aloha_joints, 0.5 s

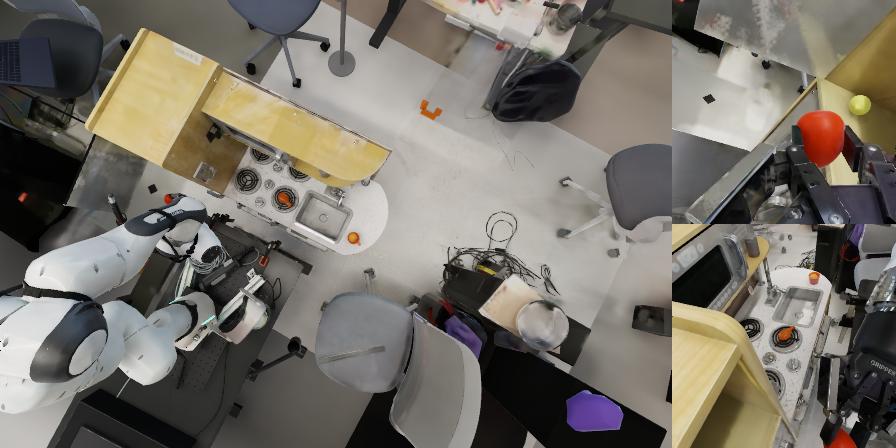R joints -13 8 28 -159 108 126 -20, 337 267 286, 16 88 -44, 87 9 49, 37. Camera 492 -351 1275, 7 4 -100, 49 -87 0
[-0.222, 0.140, 0.482, -2.784, 1.886, 2.207, -0.346, 0.42]

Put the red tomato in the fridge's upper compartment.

[-0.160, 0.399, 0.527, -2.630, 2.156, 2.124, -0.542, 0.00]
